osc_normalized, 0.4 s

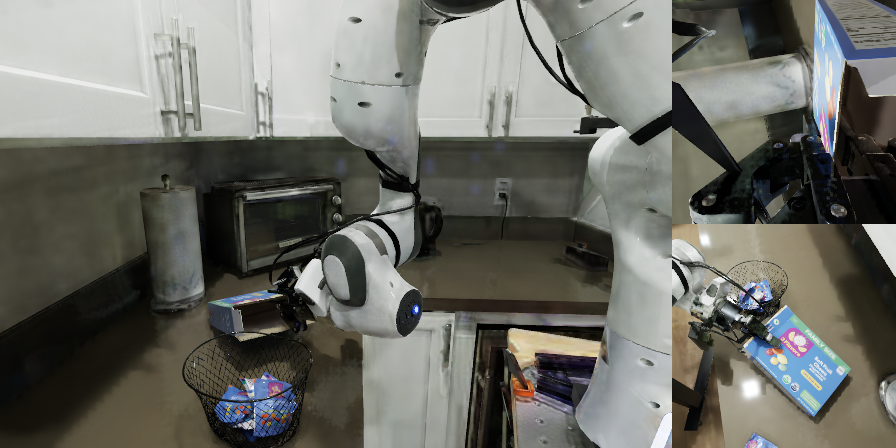R 600 -125 117, 89 -40 -23, -17 19 -97, 17. Camera 204 519 447, 36 -90 -23, -93 -37 0

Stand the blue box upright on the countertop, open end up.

[-0.001, 0.001, -0.002, 0.001, -0.007, -0.001, 0.62]
